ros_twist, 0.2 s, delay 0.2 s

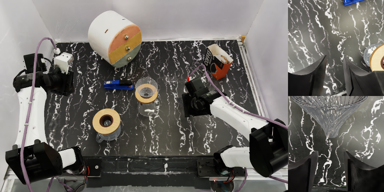R 233 -203 75, 45 4 -89, 13 -99 2, 47. L 278 327 221, 62 -24 -75, -36 -93 0, 29. Camera -210 -15 952, 52 4 -85, 1 -100 -4

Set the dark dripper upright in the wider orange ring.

right_twist: {linear: {x: -0.001, y: 0.000, z: -0.002}, angular: {x: 0.00, y: 0.00, z: 0.00}}
right_gripper: {position: 0.047}
left_twist: {linear: {x: 0.000, y: 0.000, z: 0.000}, angular: {x: 0.00, y: 0.00, z: 0.00}}
left_gripper: {position: 0.028}
